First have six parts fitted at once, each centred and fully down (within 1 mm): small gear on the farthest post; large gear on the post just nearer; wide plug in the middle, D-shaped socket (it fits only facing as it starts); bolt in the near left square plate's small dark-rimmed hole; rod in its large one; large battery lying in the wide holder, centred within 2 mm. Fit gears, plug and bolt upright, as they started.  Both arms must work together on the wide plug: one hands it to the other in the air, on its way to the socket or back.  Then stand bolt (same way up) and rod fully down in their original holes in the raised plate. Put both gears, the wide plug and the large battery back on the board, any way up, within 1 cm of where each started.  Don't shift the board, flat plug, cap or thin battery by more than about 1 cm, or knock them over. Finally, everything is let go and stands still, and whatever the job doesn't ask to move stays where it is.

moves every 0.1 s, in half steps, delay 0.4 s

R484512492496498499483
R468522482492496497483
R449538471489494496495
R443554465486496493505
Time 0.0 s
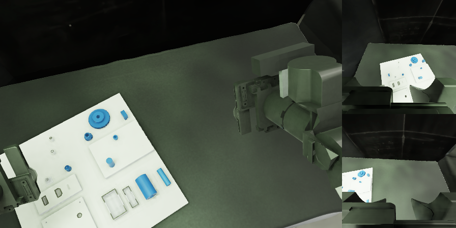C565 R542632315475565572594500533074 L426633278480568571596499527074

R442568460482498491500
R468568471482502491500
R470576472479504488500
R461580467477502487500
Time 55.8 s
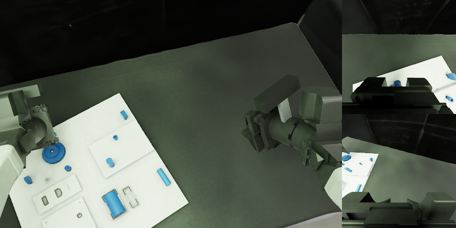C565 R548657315453564561579500561048 L419677316486581556597500525012

L489480494508498501490
L489476494508498501490
L490474492506498502490
L492472493
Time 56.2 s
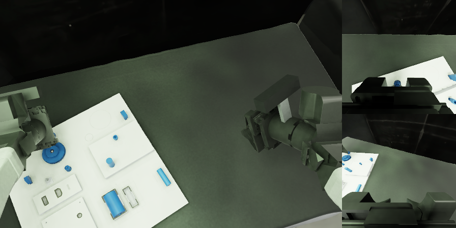C565 R548657315453564561579500561048 L419679316485580558597500525012

L491472495
L491472495
L491470495
L491472495
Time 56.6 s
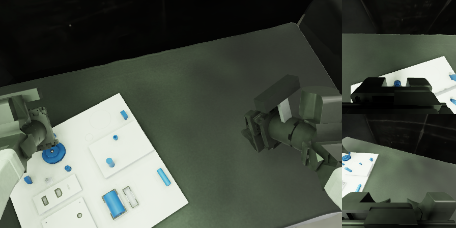C565 R548657315453564561579500561048 L418680316485580558597499525012

L492474497
L497486497
L499498496
L501506496
L501504498
hold
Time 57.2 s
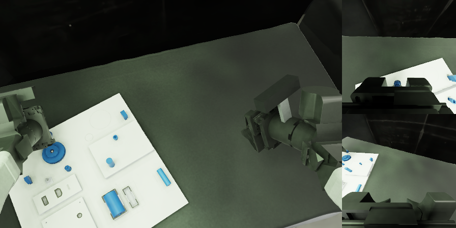C565 R548657315453564561579500561048 L417675316484578561596499526012

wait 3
L500506500
L500508500
L501512498496500499490
L501518498
L501522498
L501526498494500498490
L501532496492500497490
L501538496492500497490
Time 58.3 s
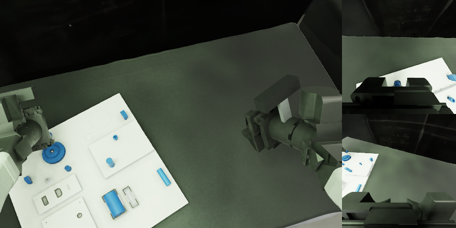C565 R548657315453564561579500561048 L417676315484578560597499526012

L501540496492500497490
L501542496491500497490
L501542498492500497490
L500540500492500497490
L500536500494500498490
L500534500
L500532500
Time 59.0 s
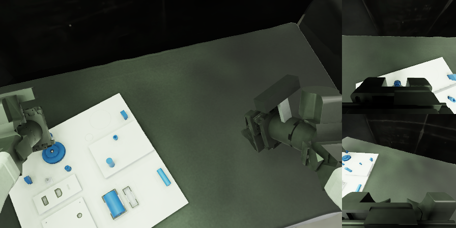C565 R548657315453564561579500561048 L417677315484579560597499526012

L500532500
L500532500
L500528500
L501516498
L500506500
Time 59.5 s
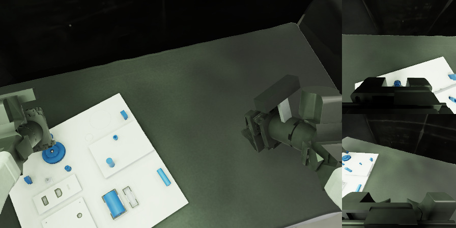C565 R548657315453564561579500561048 L417678315485579559597499526012

L501504498
L501504498
L501504498
L501504498
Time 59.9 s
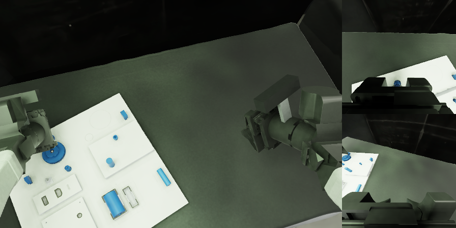C565 R548657315453564561579500561048 L417681315485580558597499526012

L501504498
L501504498
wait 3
L499504502496500499490
L498508506
L497508508485500495490
L497504508477500494490
L496500511473500492490
L496500511471500492490
L495500513473500492490
L495500513477500494490
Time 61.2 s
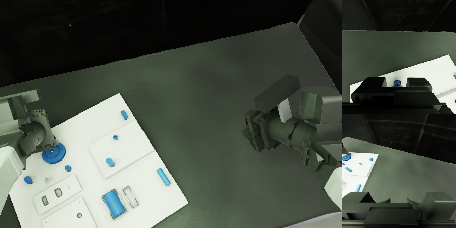C565 R548657315453564561579500561048 L417683316486583554597499526012

L497498514484500497490
L496498511492500499490
L497498509
L497498509
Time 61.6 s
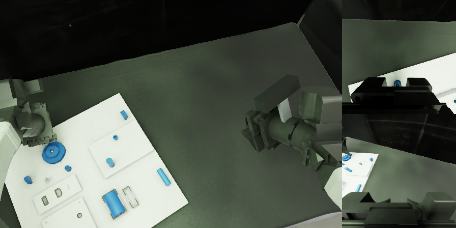C565 R548657315453564561579500561048 L417684316491592537596499526012

L497498509
L497498508
L497498508
L497498508
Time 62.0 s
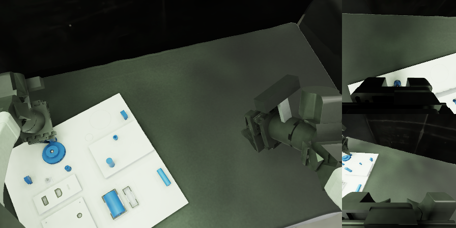C565 R548657315453564561579500561048 L417684316493595531596498526012

L497498508
L498498506
L499498504
L501498504
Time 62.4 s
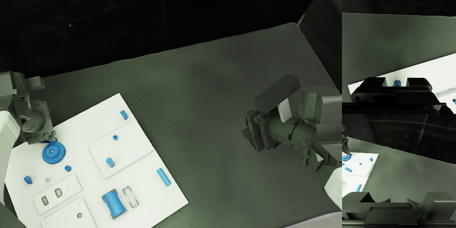C565 R548657315453564561579500561048 L417684316493595530596498526012

L501490504
L501484504
L501484504502500501514
L501484504502500501514
L501484504502500501513
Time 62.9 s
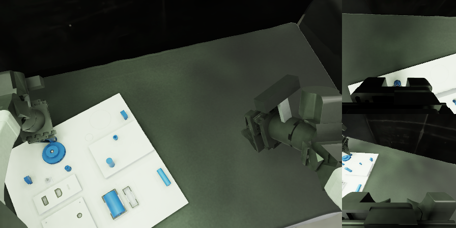C565 R548657315453564561579500561048 L417684316493595530596498526012

L499482504
L501476504
L501474504
L501476504
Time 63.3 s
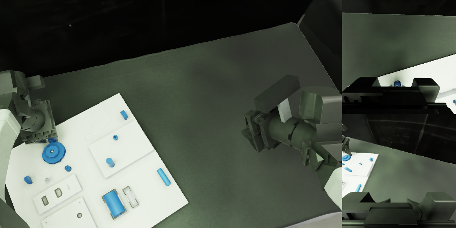C565 R548657315453564561579500561048 L417685316494595529596498526027

L499472504508500503505
L499466504509500503505
L499446504514500503500
L498426506520500505500
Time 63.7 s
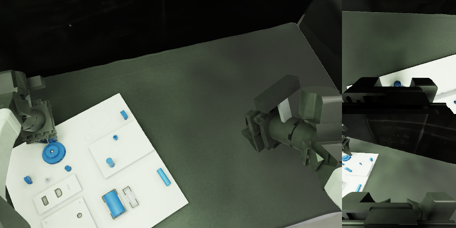C565 R548657315453564561579500561048 L417685316494596529596498526025

L497408508523500506500
L499404504523500506500
L527424508519496507500
L555448511515490505500
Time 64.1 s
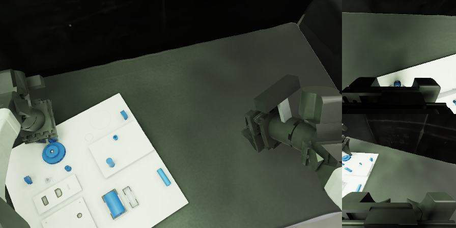C565 R548657315453564561579500561048 L417683317493595530596498526030

L554472504508488503500
L573488505506486502513
L576494508509482503513
L581492510511478506506
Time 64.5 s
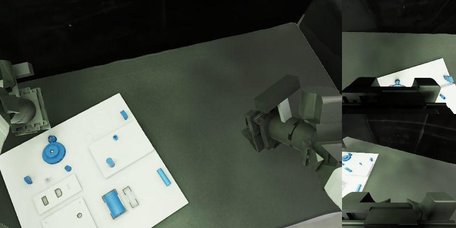C565 R548657315453564561579500561048 L417670320489590541596499527030

L564486504509480505500
L562482505511478504500
L562482510515476505500
L571484510515474505500
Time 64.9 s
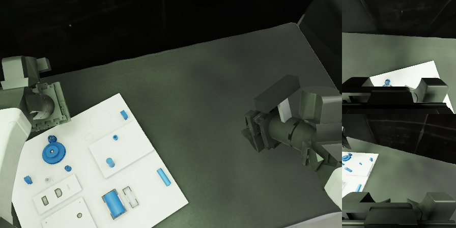C565 R548657315453564561579500561048 L428670323486589544595500531044

L560486504511480504500
L564488506513480505500
L564490512513476505500
L571494515514474507500
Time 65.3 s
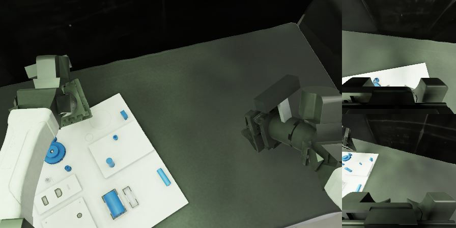C565 R548657315453564561579500561048 L439670326481586546593500538044

L559494515513478505500
L552510516511480504500
L540528514507480505500
L534540512505482504500
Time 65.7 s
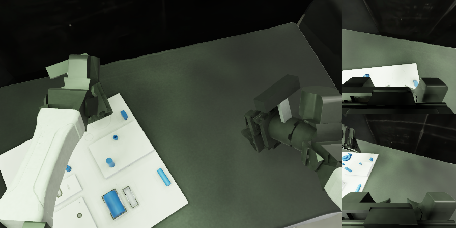C565 R548657315453564561579500561048 L451669328475583549589500545044

L534538512503486503500
L534528512506488502500
L525518513506490502500
L517516510506492502500
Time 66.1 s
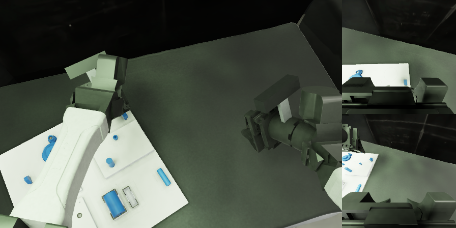C565 R548657315453564561579500561048 L460669331469580552586500551044

L514518509506492502500
L514522507504494501500
L517528506
L520532505
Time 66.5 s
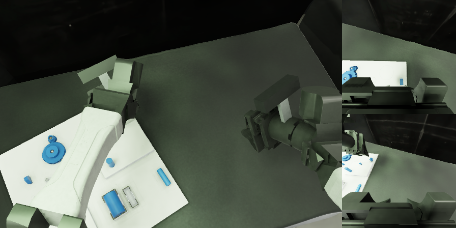C565 R548657315453564561579500561048 L464672332466579551584500555044

L518528504501496503500
L514520503
L509512503
L507510505
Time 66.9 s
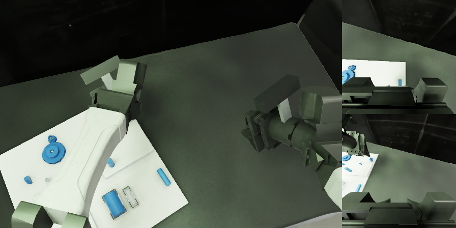C565 R548657315453564561579500561048 L465674333465578552583500556044

L507512505
L508512503
L506512500
L505510498
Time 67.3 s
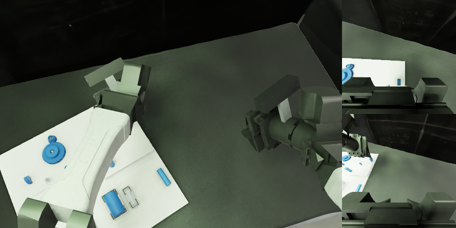C565 R548657315453564561579500561048 L466675333464578551582500557044

L503508497
L499508497
L499506497
L499504497
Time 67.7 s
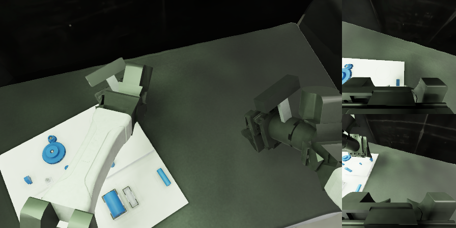C565 R548657315453564561579500561048 L467676333463577552582500558044

hold
hold
hold
hold
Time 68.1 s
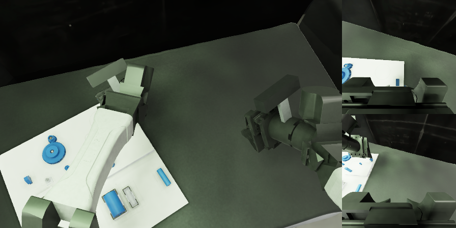C565 R548657315453564561579500561048 L467677333463577552582500558044

hold
hold
L499502497
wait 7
L496510505
L493518508
L491520507
L492524506
L492524504
L492524506
L490522505498500499500
L490522505
L490522505
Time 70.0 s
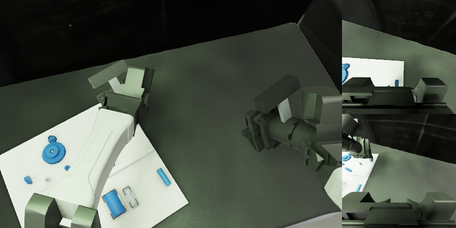C565 R548657315453564561579500561048 L467679334463577553582499558044

L490518503
L489512500
L489508500
L490506503
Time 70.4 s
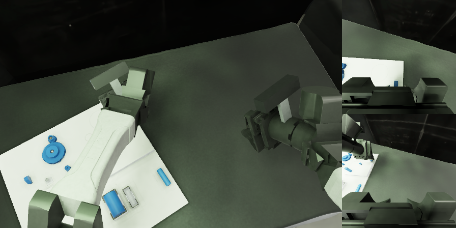C565 R548657315453564561579500561048 L468681335463577553582499558044

L490506503
L490504503
L490504503
L495504502
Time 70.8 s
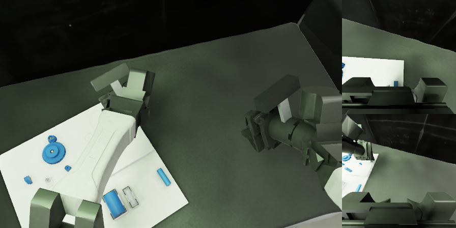C565 R548657315453564561579500561048 L467683335463577553582499558044

hold
L506500502
L506496502
L504496501
L503494503
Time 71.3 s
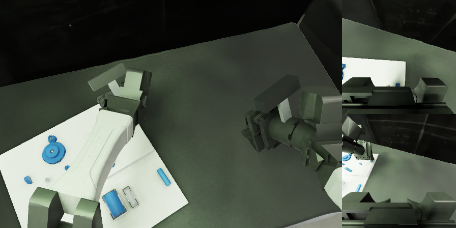C565 R548657315453564561579500561048 L466684335463577552581500558044

L503494503
L501494503
L501496503
L502496501
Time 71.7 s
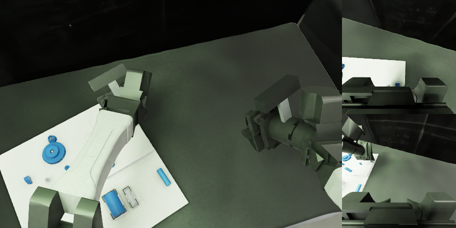C565 R548657315453564561579500561048 L466684335463577552581500558044

L502496501
L501496503
L502496501
L502496501
L501496503
L501496503
L501496503
L501496503
L499496502
L499496502500500500460
L499496502500500500460
L501496503500500500471
L502496501500500500490
L500500500500500500491
L499502497500500500491
L499490497
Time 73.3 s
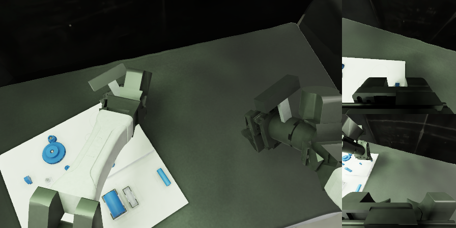C565 R548657315453564561579500561048 L466684335463577552582500558010

L499478496503500499491
L500456500507500498491
L501432503513500498491
L500402506520500497491
L499374508525500494491
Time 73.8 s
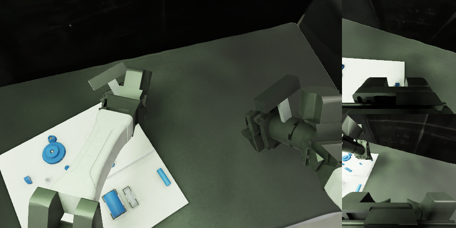C565 R548657315453564561579500561048 L466683335463577552582499558010

L485376484522500493491
L470398460513500492491
L453440434503502492491
L441474426497502490491
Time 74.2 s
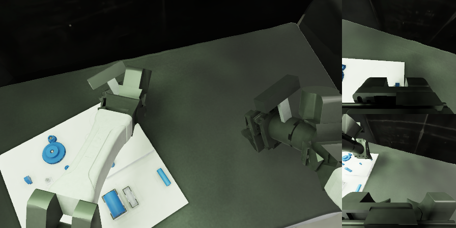C565 R548657315453564561579500561048 L466680336464576554582498558010

L440494419493504491491
L462494440496504492491
L470486442498506493491
L467482437499506491491
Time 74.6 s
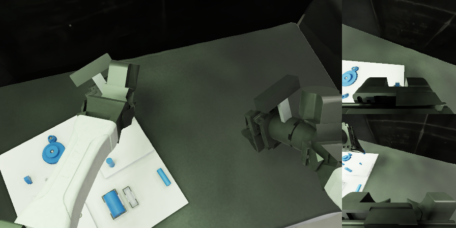C565 R548657315453564561579500561048 L462666331467574559581491557010

L455484423497506490491
L463482444501504492491
L463486444501504492491
L465492437499506491491
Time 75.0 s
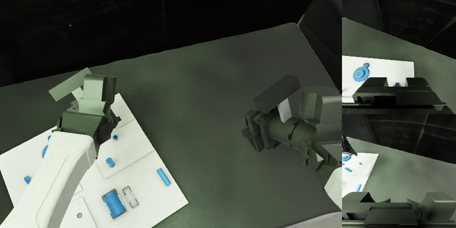C565 R548657315453564561579500561048 L455668321470578555581491557010

L457496419495506490491
L466490441500504494491
L468488442501506492491
L466494435499506491491
